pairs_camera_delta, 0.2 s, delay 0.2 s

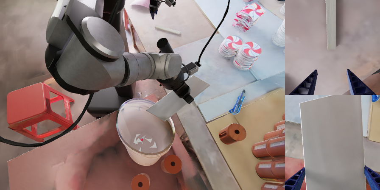R 183 -8 734, 49 25 83, 53 67 -52, 92. L 82 -526 1076, 7 43 90, -41 83 -37, 49. Camera 850, -5 -42 -91

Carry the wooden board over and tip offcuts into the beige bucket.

R: position x=+35 y=-39 z=+27 rotation rx=+2.8 ry=-9.2 rz=-2.3 grip=-41 | L: position x=+0 y=+0 z=+0 grip=+1
